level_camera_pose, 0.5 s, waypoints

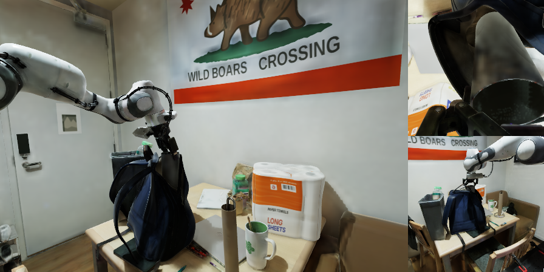R -148 193 868, 27 94 19, -60 0 80, 81. Camera 574, 0 11 99, 100 1 0
R463548467527594519440500580081

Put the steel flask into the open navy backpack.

R462551464527594521441499581041
